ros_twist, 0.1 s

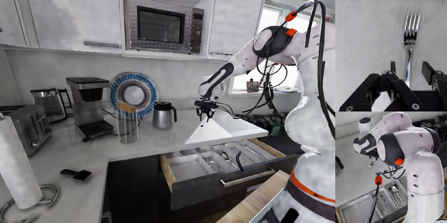R 650 -210 49, 4 -8 -100, 86 50 -1, 49. Camera -39 530 437, 82 -48 -32, -49 -87 4

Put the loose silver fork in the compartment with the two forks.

twist: {linear: {x: 0.012, y: -0.006, z: -0.065}, angular: {x: -0.03, y: 0.00, z: 0.05}}
gripper: {position: 0.050}
